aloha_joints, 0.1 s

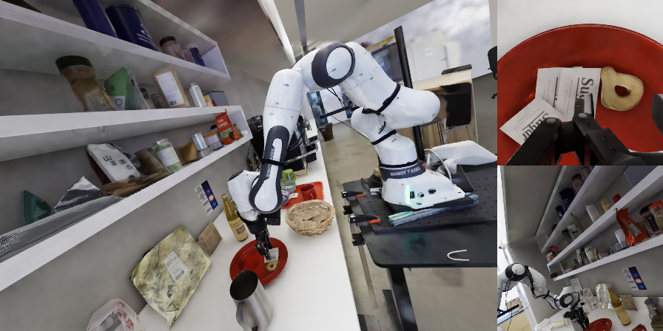R joints 43 34 -17 -118 18 149 5, 531 249 69, 0 0 -100, -14 99 0, 53. Camera 237 763 547, 41 -89 -20, -88 -32 -36
[0.754, 0.601, -0.304, -2.055, 0.322, 2.595, 0.084, 0.60]

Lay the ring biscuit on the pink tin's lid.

[0.757, 0.654, -0.298, -2.002, 0.342, 2.599, 0.129, 0.60]
